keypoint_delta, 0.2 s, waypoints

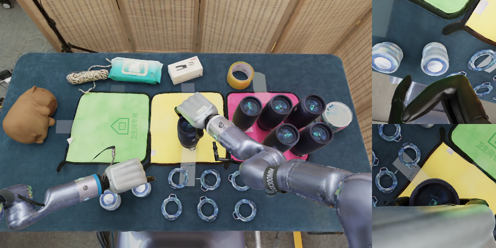R 13 691 256, -19 97 -17, -64 1 77, 75, tips -10 85 131, -20 146 143, -27 81 91, -40 84 74, -56 80 64. L -155 778 87, 16 93 -34, 91 0 42, 79, tips 21 79 134, 33 145 144, 34 79 85, 49 83 74, 61 81 59. Camera 865, 0 94 35, 100 0 0

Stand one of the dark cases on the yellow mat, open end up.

R497498502484501519512499486t500500500i500500500 L500500500496500498504500502t500500500i500500500
